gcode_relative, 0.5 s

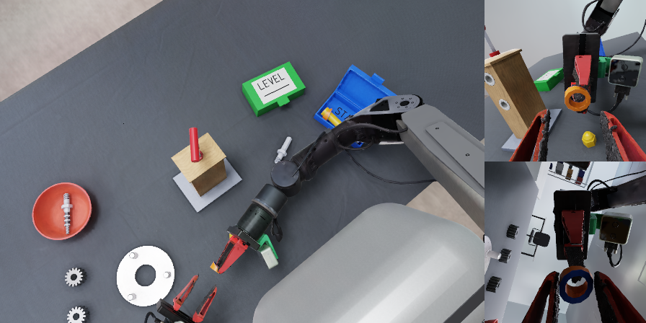R 253 94 149, -24 97 0, -31 -8 95, 24. L 242 145 150, 29 -96 2, -90 -28 -33, 41. Camera 222 61 919, 21 -17 -96, -63 -77 0

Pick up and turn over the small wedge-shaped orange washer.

T1 G91 G1 X1.1 Y-0.9 Z1.0 A0.0 B0.0 C0.0 S10.9
T2 G91 G1 X5.5 Y-20.3 Z-4.5 A-0.2 B0.1 C0.0 S41.5
